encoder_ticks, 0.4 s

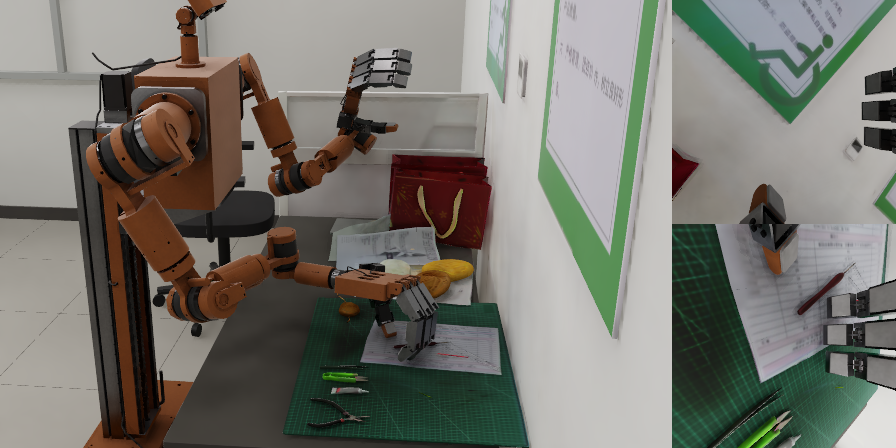R joints 118 -95 -146 -72 -73 78 77, 488 -183 15, -3 -1 -100, -28 96 0, 66, tips -132 -49 135, -168 -121 128, -145 -151 129, -120 -176 116. L joints -113 -96 -158 96 -127 -122 -66, 460 401 409, 93 2 -38, 38 -2 92, 121, tips -131 38 143, -217 178 106, -191 209 105, -162 233 93. Camera 517 -1776 866, -10 93 -34, 99 10 0
3390,963,383,1224,1220,2932,2919,66,-132,-49,135,-168,-121,128,-145,-151,129,-120,-176,116,763,959,256,3138,606,665,1295,121,-131,38,143,-217,178,106,-191,209,105,-162,233,93

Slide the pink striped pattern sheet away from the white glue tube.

3379,1024,380,1154,1256,2860,2907,64,-132,-48,136,-168,-121,128,-145,-151,129,-121,-176,116,761,965,255,3135,606,665,1294,121,-132,38,143,-216,178,107,-191,208,106,-162,233,93
